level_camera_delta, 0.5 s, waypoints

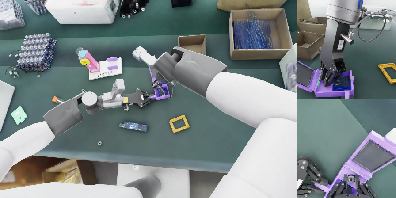R -84 705 330, -21 95 23, 75 1 66, 15. L -120 721 271, 90 41 18, 20 0 -98, 10. Camera 737, -17 92 34, 98 18 0

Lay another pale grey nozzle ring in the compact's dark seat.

R501502500500500500486 L500500500500500500490
